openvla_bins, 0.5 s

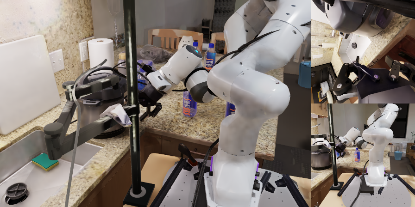R -96 42 1085, -69 65 32, 71 52 48, 88. Camera 823, 0 -90 -43

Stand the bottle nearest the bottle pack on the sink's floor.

165 107 160 99 184 165 255
